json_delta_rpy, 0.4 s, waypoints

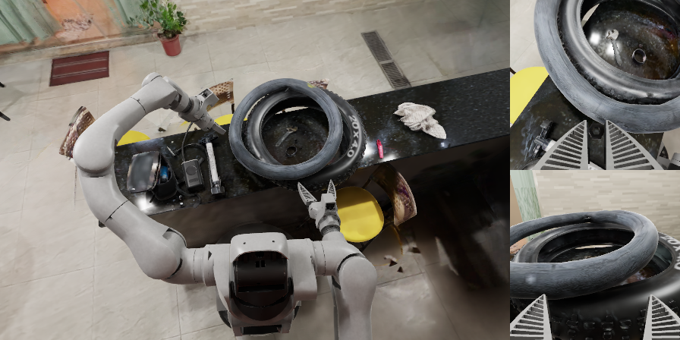R 349 -251 147, 92 2 -39, 2 -100 0, 118. L 580 120 231, 18 -41 -90, -79 -60 11, 20. Camera -130 14 1231, 46 -2 -89, -6 -100 -1

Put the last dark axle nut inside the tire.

{"left": {"position": {"x": 37.7, "y": -149.6, "z": -19.6}, "rotation": {"roll": -2.7, "pitch": -4.1, "yaw": -3.0}, "grip": 0.14}}
